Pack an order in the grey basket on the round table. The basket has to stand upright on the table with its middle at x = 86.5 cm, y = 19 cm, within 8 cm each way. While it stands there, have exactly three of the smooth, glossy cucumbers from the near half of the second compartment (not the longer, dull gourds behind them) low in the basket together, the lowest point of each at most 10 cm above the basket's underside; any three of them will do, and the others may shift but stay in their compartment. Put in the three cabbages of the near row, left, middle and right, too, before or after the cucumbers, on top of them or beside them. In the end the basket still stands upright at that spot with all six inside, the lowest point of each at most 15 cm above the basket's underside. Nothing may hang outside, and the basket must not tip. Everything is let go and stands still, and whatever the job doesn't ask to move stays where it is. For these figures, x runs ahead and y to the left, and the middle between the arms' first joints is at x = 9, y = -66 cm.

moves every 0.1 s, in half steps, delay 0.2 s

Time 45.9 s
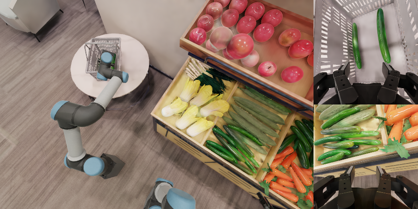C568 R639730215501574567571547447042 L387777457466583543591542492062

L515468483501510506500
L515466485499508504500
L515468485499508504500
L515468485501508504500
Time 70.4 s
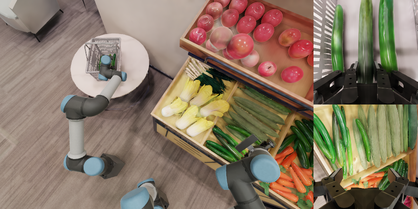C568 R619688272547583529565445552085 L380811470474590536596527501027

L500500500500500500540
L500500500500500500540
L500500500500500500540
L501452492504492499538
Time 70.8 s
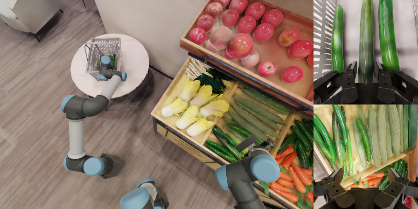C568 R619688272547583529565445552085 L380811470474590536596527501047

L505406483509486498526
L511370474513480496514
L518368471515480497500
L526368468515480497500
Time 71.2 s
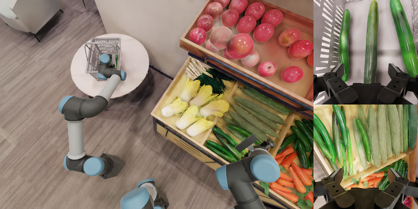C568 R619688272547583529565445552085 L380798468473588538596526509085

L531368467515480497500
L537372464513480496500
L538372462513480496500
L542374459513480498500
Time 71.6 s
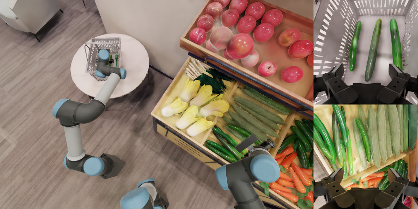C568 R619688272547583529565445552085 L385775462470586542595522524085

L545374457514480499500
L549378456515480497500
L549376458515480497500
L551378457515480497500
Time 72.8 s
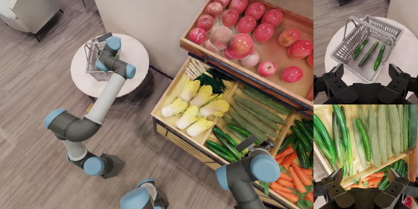C568 R619688272547583529565445552085 L412714440458576549580506560085

L500490498
L501492496
L501494496
L500494498
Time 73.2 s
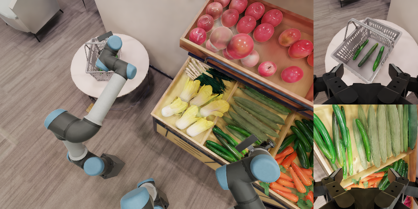C568 R619688272547583529565445552085 L412713440457576549580506560085

hold
hold
hold
hold
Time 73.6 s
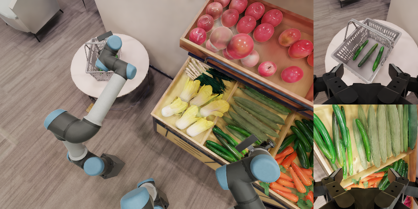C568 R619688272547583529565445552085 L412712439457576549580506560085

L519502495498504500500
L574510485496516499500
L653520466493532497500
L730530435491550496500
L788536397487566495500
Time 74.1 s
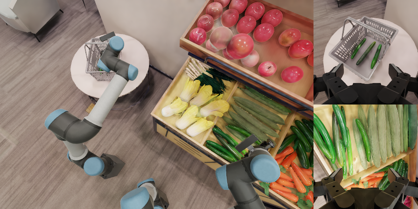C568 R619688272547583529565445552085 L424714437462577551585506553085

L696526421492546499500
L714528392490554498500
L753536344488566498500
L722532358488558498500
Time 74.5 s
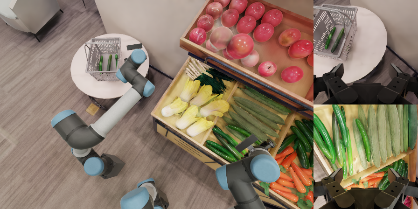C568 R619688272547583529565445552085 L464719422481581556597507523085

L711532332490560498500
L724538282490572498500
L693530304490564498500
L663530292490562500500
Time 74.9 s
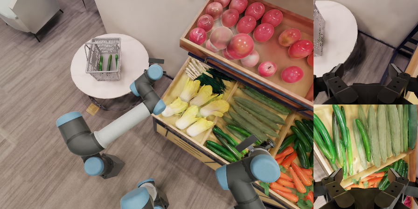C568 R619688272547583529565445552085 L511726388507585552597506477085

L657532259490568500500
L634528287494560501500
L599524297494554499500
L584526290494556501500
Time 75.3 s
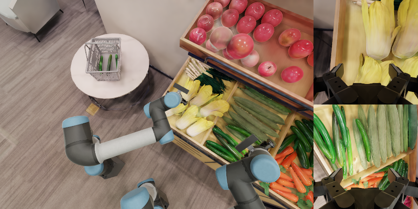C568 R619688272547583529565445552085 L541731346527588540580503440085

L594530239492568500500
L556522301494550501500
L527514377496530499500
L510508447498514500500
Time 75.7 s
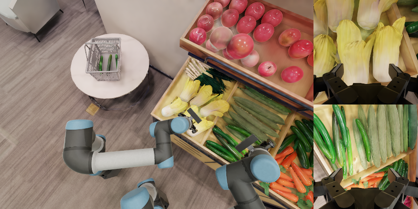C568 R619688272547583529565445552085 L554736309538589526555501416085

L503502486
hold
hold
hold
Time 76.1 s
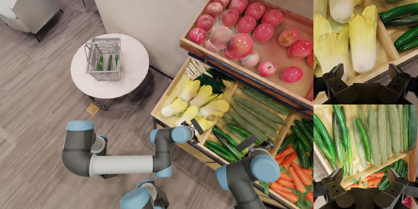C568 R619688272547583529565445552085 L555736302539589523550500413085

hold
L513528507
L539588520500498500500
L557644533
L547638531500496500500
L523578519
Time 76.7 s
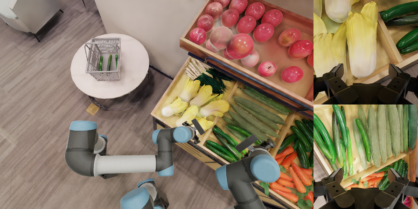C568 R619688272547583529565445552085 L561749305540589523550500414085

L505524505
L497508504
L499508504
L499506504
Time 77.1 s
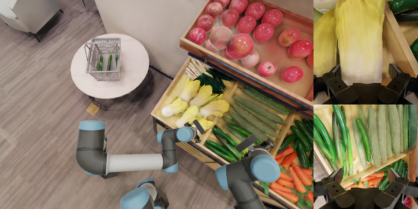C568 R619688272547583529565445552085 L564758306540589523551499414085

L500506502
L500504502
L500504502
L500504502
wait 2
L500500502500500502460
L500498502500500502460
L500498502500500502460
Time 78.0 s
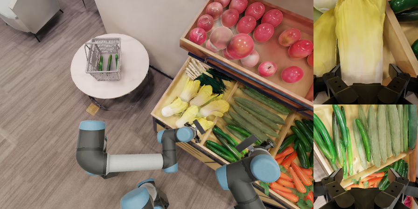C568 R619688272547583529565445552085 L564758307540589523551500414084

L500500502500500500460
L502490502500500500460
L501478504500500500460
L502432502500500500460
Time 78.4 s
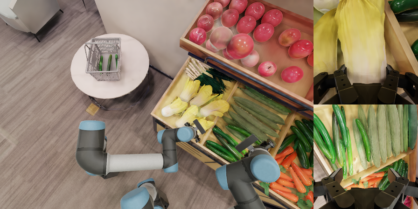C568 R619688272547583529565445552085 L564757307539589523551500414060

L500392500501500496490
L496364497501500494490
L491364496501500492490
L480364496501500492490
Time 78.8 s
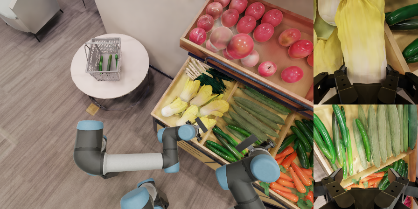C568 R619688272547583529565445552085 L564742307540589523551500414059

L474364497500498490490
L461366501500498488490
L454370506500500488490
L441374509501500486490
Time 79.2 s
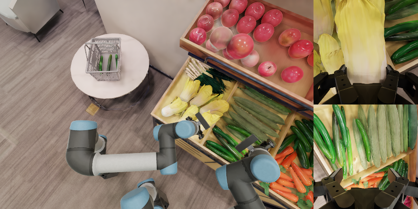C568 R619688272547583529565445552085 L560719307544587524552497414059

L437378513501500486490
L428384517501498486490
L423388520501500486490
L449426513500500490490
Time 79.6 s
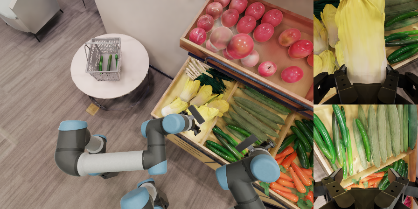C568 R619688272547583529565445552085 L548697309551583524551494415059

L477464504
L498492500
L498494500
L500496500
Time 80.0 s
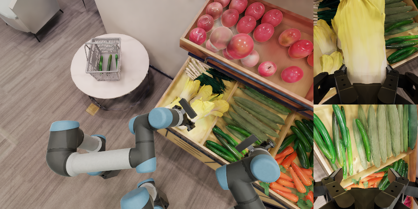C568 R619688272547583529565445552085 L542689311554581524551491415059

L500494500
L500496500
hold
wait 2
L493506515504498503490
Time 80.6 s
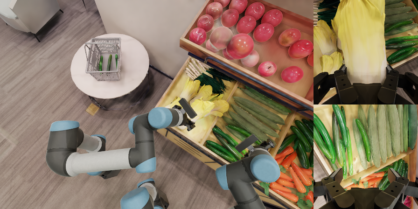C568 R619688272547583529565445552085 L542688311554580524551491415059

L476520561508494510490
L446542626517490519490
L409564691523486531490
L364582735524484543490
L316594763522482555490
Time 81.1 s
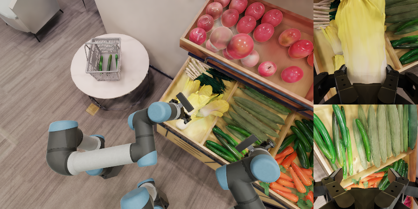C568 R619688272547583529565445552085 L533694330545583534556504417059

L368566673513488539490
L338570671510488543490
L283580683507488552490
L307570659504488545490
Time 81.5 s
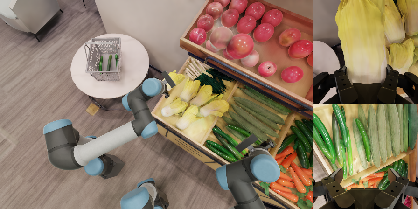C568 R619688272547583529565445552085 L507706366519587546558528424059

L287566635497490546490
L246574629490488553490
L276562609492490545490
L280556579484492542490
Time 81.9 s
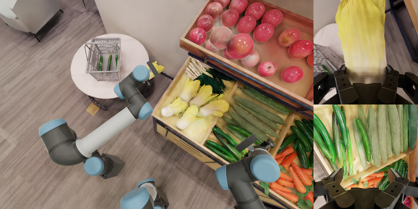C568 R619688272547583529565445552085 L462719397485587546551547428059

L259556561478492541490
L289550552481492535490
L318542527482494529490
L324540514479494527490
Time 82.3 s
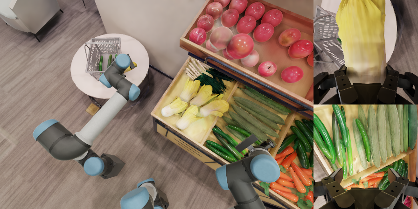C568 R619688272547583529565445552085 L420729409461585535543551425058

L299544511474494530490
L378528501482496519490
L447514500492498509490
L488508500
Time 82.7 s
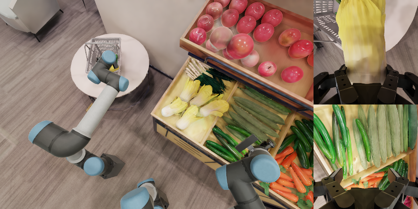C568 R619688272547583529565445552085 L391734411448582524538547421059

L498506500
L500506500
L500506502
L500504500
hold
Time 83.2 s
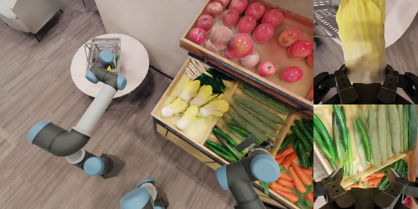C568 R619688272547583529565445552085 L390735411447582523538547420059

hold
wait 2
L501508514502496498490
L503532549512486490490
L502568600524470480490
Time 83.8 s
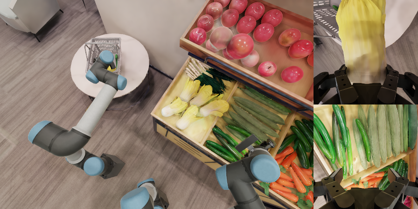C568 R619688272547583529565445552085 L390735411447582523538547421059

L493604645536454470490
L481638678541442465490
L464666691546434460490
L448688692547432456490
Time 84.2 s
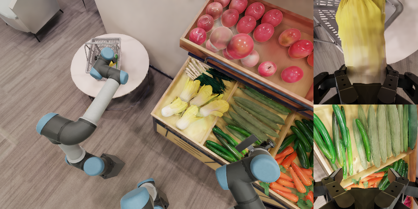C568 R619688272547583529565445552085 L389752435454585527564552444059

L430696676547434456490
L421692652544438459490
L421672619539446465490
L433638587530458471490
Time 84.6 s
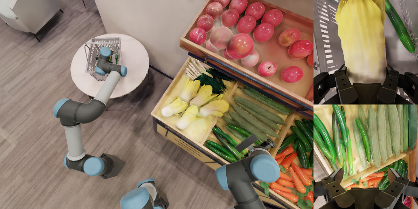C568 R619688272547583529565445552085 L378787467465587535591541492059

L454588550518476481490
L479538523507490493490
L495510505
hold
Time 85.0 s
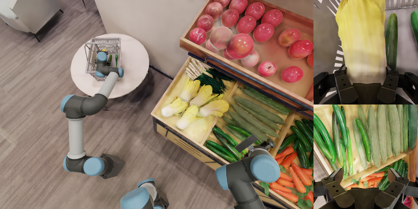C568 R619688272547583529565445552085 L368806479469586541595528514059

hold
hold
hold
L500500502500500498527
L500500502500500498527
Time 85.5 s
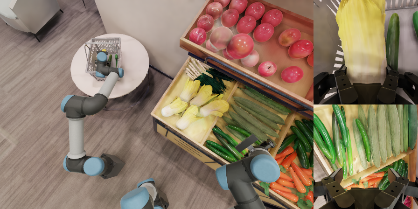C568 R619688272547583529565445552085 L368806479468586541595528515059

L500498502500500500527
L500500500500500500520
L521460484505498497508
L543422467507496493500
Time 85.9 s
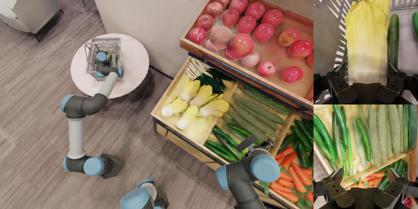C568 R619688272547583529565445552085 L368805479468586541595528515085

L559388454511494494500
L559386454511494494500
L561386455511494494500
L561384457512494492500
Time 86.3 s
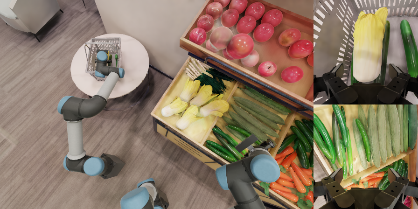C568 R619688272547583529565445552085 L377790472470584545595523519085

L563384457512494492500
L561384455512494492500
L563386455509494494500
L563386455509492494500
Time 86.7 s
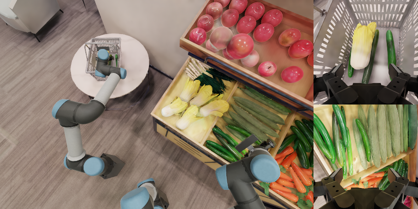C568 R619688272547583529565445552085 L388770465473582550595517525085

L563386457509492494500
L563388457512494492500
L563388457512494492500
L563388455512494492500
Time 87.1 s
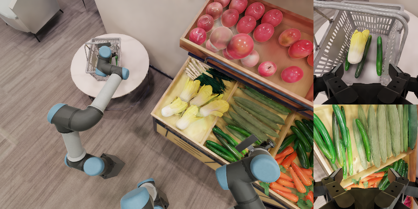C568 R619688272547583529565445552085 L400750457474580553595511530085

L563386455511494494500
L565384457511494494500
L565384459511494494500
L565384459512494492500
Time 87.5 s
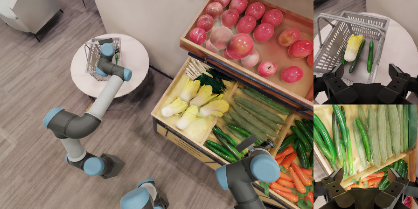C568 R619688272547583529565445552085 L412730450476578558594504534085

L542424471507496495500
L517462485
L498492498
L498494498
